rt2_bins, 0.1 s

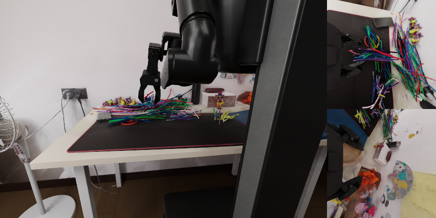R 274 -446 238, 75 29 -59, 39 -92 4, 92. L 185 355 116, 36 9 -93, -7 -99 -12, 48. Camera -512 370 291, 95 -12 -29, -13 -99 0

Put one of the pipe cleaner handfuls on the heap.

0 128 128 128 128 128 128 0 133 128 128 128 128 121 242
